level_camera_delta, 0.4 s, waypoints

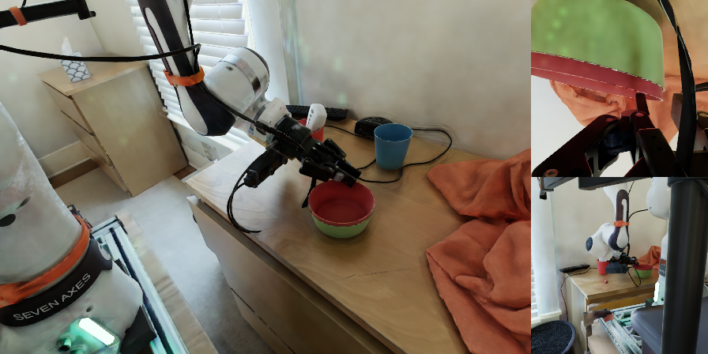R 109 379 453, 74 42 -52, 48 21 85, 27. Camera 442, -10 61 79, 99 16 0

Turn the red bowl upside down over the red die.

R499497501500500500499
